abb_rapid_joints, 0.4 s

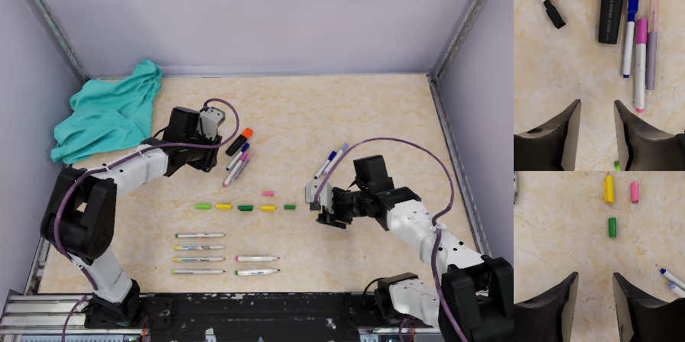R joints 15 65 33 -27 -42 -67, 222 -154 88, 19 75 -63, 97 -5 23, 38. L joints -22 100 62 -11 5 7, 393 132 71, 56 -33 -76, -51 -86 0, 32. Camera -156 -26 969, 49 2 -87, 0 -100 -3
T_ROB_R: MoveAbsJ [14.7,65.1,33.1,-26.9,-42.0,-66.6], vmax, fine, tool0;
T_ROB_R: g_MoveTo 38.0;
T_ROB_L: MoveAbsJ [-21.7,100.0,61.8,-11.0,5.4,6.9], vmax, fine, tool0;
T_ROB_L: g_MoveTo 32.2;

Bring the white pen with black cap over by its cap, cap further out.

T_ROB_R: MoveAbsJ [12.5,64.5,29.7,-28.4,-44.3,-72.6], vmax, fine, tool0;
T_ROB_R: g_MoveTo 38.1;
T_ROB_L: MoveAbsJ [-23.8,118.9,83.2,-12.0,-16.2,-17.1], vmax, fine, tool0;
T_ROB_L: g_MoveTo 33.4;
